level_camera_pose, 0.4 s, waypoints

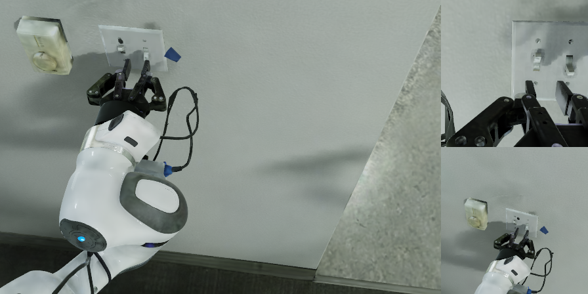R -148 756 622, 12 14 98, -99 0 12, 30. Camera 1264, 0 86 52, 100 0 0
R463689406512514598401500512030

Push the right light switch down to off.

R462686395512514598401500512088
